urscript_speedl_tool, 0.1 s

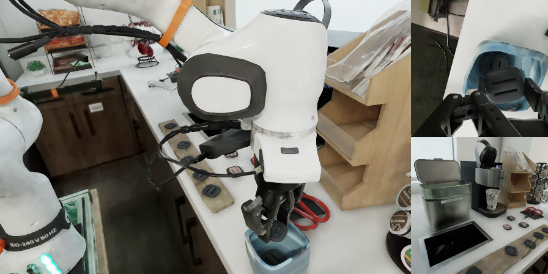R 89 374 319, -1 100 0, 78 1 63, 46. Camera 478, -4 49 87, 100 9 0

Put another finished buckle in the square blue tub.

speedl(in_tool([-0.002, -0.001, 0.003, 0.00, 0.00, 0.00]), a=5)
rq_move(237)
